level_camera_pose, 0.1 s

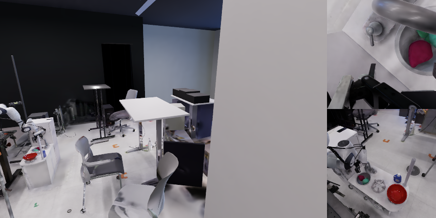R -1950 1162 2358, 11 98 18, -42 21 -88, 87. Camera 1276, 0 26 96, 100 0 0
R013791840511598518458521412087

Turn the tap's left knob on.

R017794842513598517461521410088
